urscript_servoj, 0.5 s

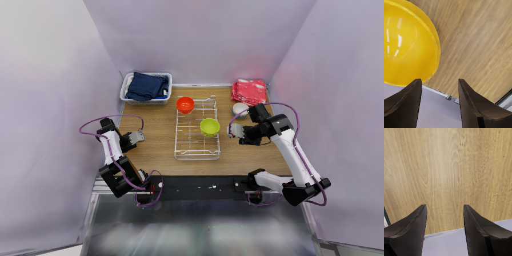R joints 21 64 77 -86 -7 -68, 179 -244 230, 21 22 -95, 98 -3 21, 36. L joints 32 71 52 -63 13 97, 189 418 99, 21 -13 -97, -90 -41 -15, 36. Camera -165 49 952, 49 -1 -87, -1 -100 1
servoj([0.3677, 1.1178, 1.3367, -1.5041, -0.1300, -1.1798]) # right
rq_move(147) # right
servoj([0.5514, 1.2447, 0.9029, -1.1036, 0.2293, 1.6969]) # left
rq_move(147) # left

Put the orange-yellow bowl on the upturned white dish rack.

servoj([0.5194, 1.2887, 0.8301, -0.9823, 0.2246, 1.6613]) # left
rq_move(146) # left
